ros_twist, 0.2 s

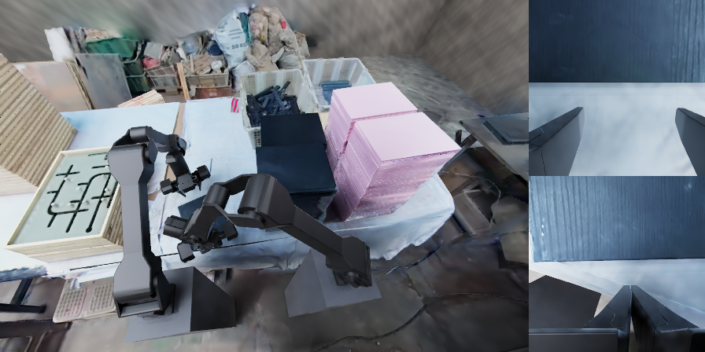R 175 143 41, 19 7 -98, 33 -94 -1, 0. L 409 227 39, -19 -7 -98, -34 94 0, 59. Camera -80 -8 766, 58 -9 -81, -14 -99 0

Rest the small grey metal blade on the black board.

right_twist: {linear: {x: 0.000, y: 0.002, z: 0.003}, angular: {x: 0.03, y: -0.08, z: -0.02}}
right_gripper: {position: 0.000}
left_twist: {linear: {x: 0.000, y: 0.000, z: 0.000}, angular: {x: -0.01, y: 0.10, z: -0.02}}
left_gripper: {position: 0.059}
